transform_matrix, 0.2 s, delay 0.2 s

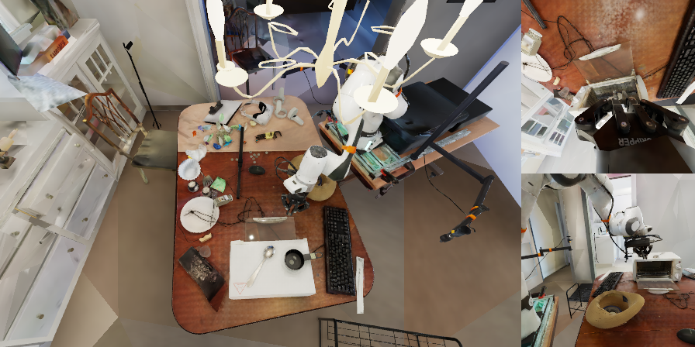R 694 275 251, 35 18 -92, -72 68 -14, 16. Camera 991 578 1195, -24 -49 -84, -90 43 0
matrix: -0.600 -0.720 0.349 0.694 -0.710 0.680 0.181 0.275 -0.368 -0.139 -0.920 0.251; gripper: 0.016

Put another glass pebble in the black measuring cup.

matrix: -0.549 -0.738 0.392 0.721 -0.730 0.652 0.206 0.331 -0.408 -0.173 -0.897 0.264; gripper: 0.000
